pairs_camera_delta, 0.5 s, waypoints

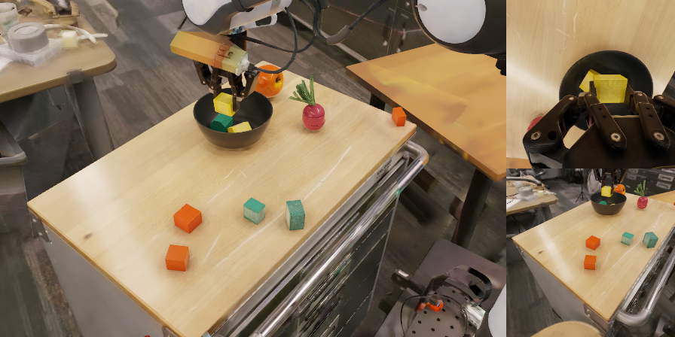R -52 -134 1025, -2 75 67, -89 -31 32, 39. Camera 686, 0 -75 -66

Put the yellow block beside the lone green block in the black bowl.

position x=+24 y=-37 z=+40 rotation rx=-0.1 ry=+6.4 rz=+3.3 grip=-39
